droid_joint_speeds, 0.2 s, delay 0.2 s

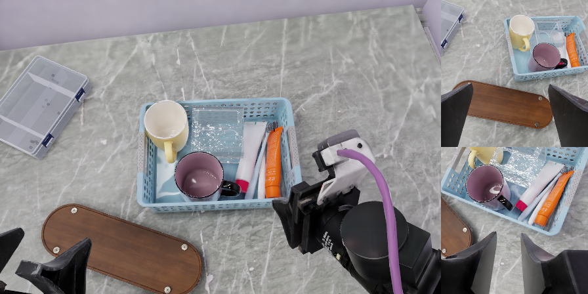R joints 45 60 48 -19 18 23, 260 -100 213, 80 35 -49, 30 -94 -19, 28. L joints -26 37 51 -33 -7 -12, 230 203 297, 90 -32 -31, -28 -95 16, 88. Camera 134 15 743, 38 -6 -92, -14 -99 0

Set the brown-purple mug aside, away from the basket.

[0.16, 0.72, 0.50, -0.12, 0.24, 0.19, 0.68, 0.00, 0.00, 0.00, 0.00, 0.00, 0.00, 0.00]
